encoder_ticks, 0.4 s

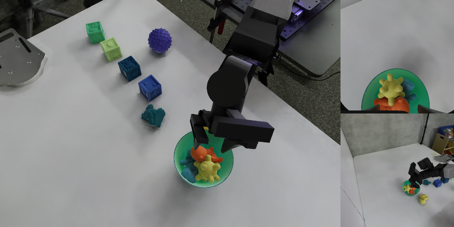R joints 17 147 120 -23 -12 -27, 586 197 139, 55 39 -74, 70 -70 16, 63. Camera 756 258 627, -29 -34 -89, -75 66 -1
2242,3716,3419,1790,1910,1743,63

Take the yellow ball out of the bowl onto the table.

2250,3751,3441,1797,1902,1741,66
